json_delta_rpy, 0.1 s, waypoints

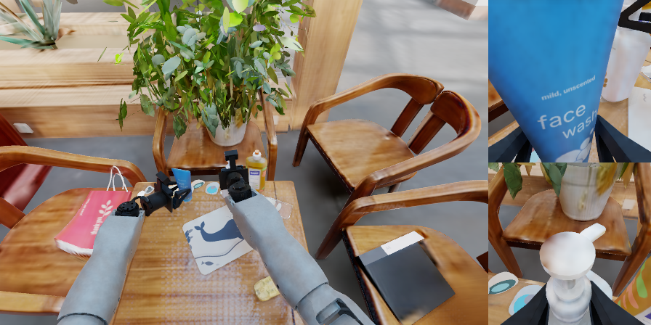R 767 110 152, 89 20 -41, 22 -98 0, 32. L 712 284 111, 71 -65 -27, -68 -73 1, 49. Base. Camera 159 59 829, 69 0 -72, 0 -100 0

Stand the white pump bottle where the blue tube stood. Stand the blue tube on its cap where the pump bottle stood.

{"right": {"position": {"x": 8.4, "y": -1.4, "z": -4.9}, "rotation": {"roll": 0.2, "pitch": -1.4, "yaw": -0.3}, "grip": 0.18}, "left": {"position": {"x": 0.2, "y": 0.4, "z": -0.4}, "rotation": {"roll": -0.1, "pitch": 0.6, "yaw": -0.2}, "grip": 0.16}, "base": {"forward": -0.8, "left": 0.6, "turn_left": 0.0}}
